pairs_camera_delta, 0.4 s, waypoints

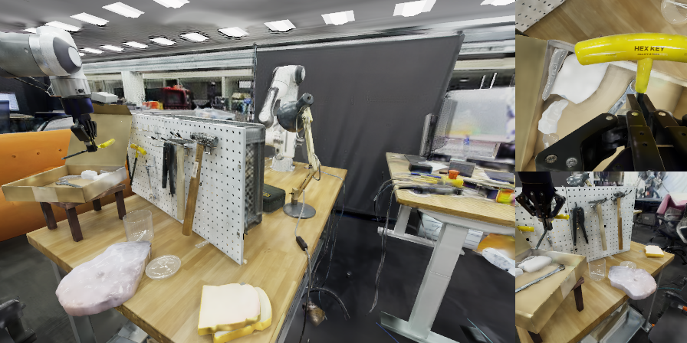R -569 -81 731, 5 93 36, 29 33 -90, 7. Camera 464, 3 -95 -30

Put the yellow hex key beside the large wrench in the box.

position x=-72 y=+62 z=-3 rotation rx=-5.0 ry=+14.6 rz=+24.9 grip=-7
